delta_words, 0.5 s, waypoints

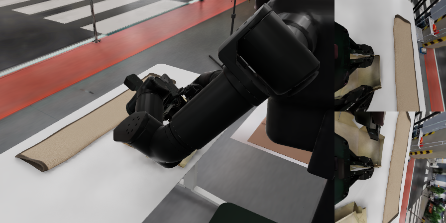R -61 705 1026, -62 66 42, 48 -11 87, 2. L -135 697 917, -50 85 17, 54 15 83, 2. Camera 737, 0 54 84, 100 0 0

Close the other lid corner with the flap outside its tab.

R left 2 up 2 tipaway 0 close 2 L right 1 down 1 tipaway 0 open 26
